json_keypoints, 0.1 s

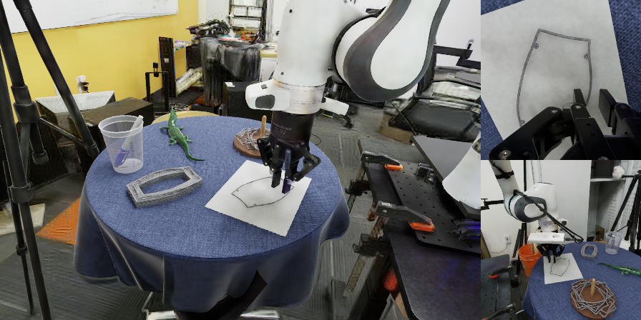R 408 71 40, 1 0 -100, -86 52 0, 23. Camera 413 556 378, 15 -84 -52, -98 -21 6
{"arm": {"points": [407.0, 71.1, 160.2, 426.0, 60.3, 40.3, 389.3, 82.5, 40.1]}}

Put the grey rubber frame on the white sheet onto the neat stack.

{"arm": {"points": [401.6, 69.3, 167.3, 419.5, 58.5, 47.3, 383.1, 80.7, 47.4]}}
